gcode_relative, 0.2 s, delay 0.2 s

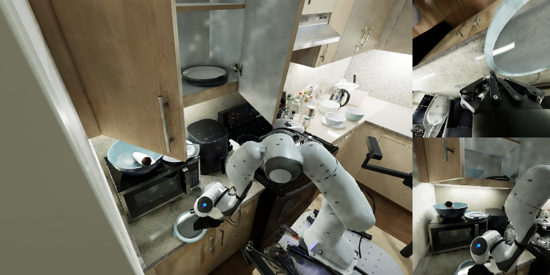R 548 277 21, 43 -28 -86, 53 85 -1, 0. Camera 0 730 1061, 60 -55 -58, -67 -74 0

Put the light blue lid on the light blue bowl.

G91 G1 X-1.1 Y5.0 Z0.2 A0.0 B0.0 C0.0 S0.3
